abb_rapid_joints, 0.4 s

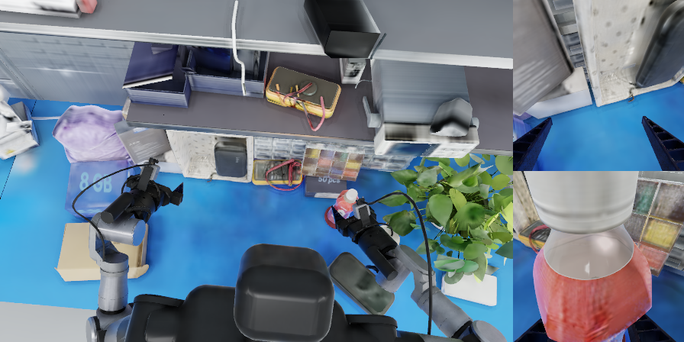R joints -5 -70 32 -113 -3 8 -36, 430 -232 109, 78 46 -42, 50 -87 -1, 60. L joints -3 30 23 -127 46 74 102, 437 324 192, 79 -19 -59, -27 -96 -4, 103. Camera -11 15 1320, 40 3 -91, 8 -100 1
T_ROB_R: MoveAbsJ [-5.0,-69.7,31.8,-113.5,-3.4,7.7,-36.4], vmax, fine, tool0;
T_ROB_R: g_MoveTo 60.4;
T_ROB_L: MoveAbsJ [-2.7,29.9,23.3,-127.0,46.1,74.1,101.9], vmax, fine, tool0;
T_ROB_L: g_MoveTo 103.4;

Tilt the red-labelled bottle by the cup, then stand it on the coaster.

T_ROB_R: MoveAbsJ [-5.4,-68.2,32.6,-111.6,-2.7,7.0,-37.2], vmax, fine, tool0;
T_ROB_R: g_MoveTo 20.8;
